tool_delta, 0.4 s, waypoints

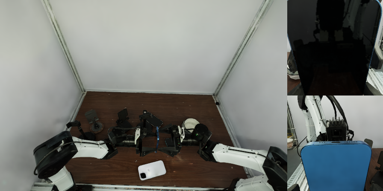R 89 625 309, -100 1 1, 1 2 100, 88. L 67 657 312, 100 -1 -3, -3 0 -100, 71. Camera 876, 1 72 69, 100 -2 0

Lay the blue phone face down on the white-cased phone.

R500500500500500500501 L498502507499501499486
